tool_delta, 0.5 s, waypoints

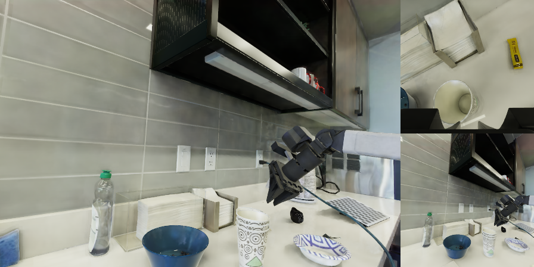R 237 153 623, -46 67 59, 89 32 33, 25. Camera 311, 0 -7 100, 100 -6 0

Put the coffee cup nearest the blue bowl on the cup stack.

R510502529499500500501
